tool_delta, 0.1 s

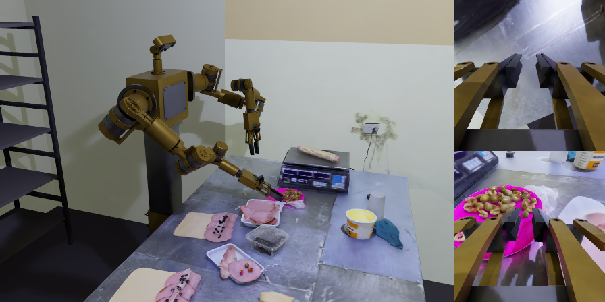R 259 886 1767, 86 49 -11, -14 2 -99, 18. L 153 767 2089, 10 99 -11, -74 0 -67, 22. Camera 914, 0 34 94, 100 0 0

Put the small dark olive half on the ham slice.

R503499507500500500499 L500500500500500500501
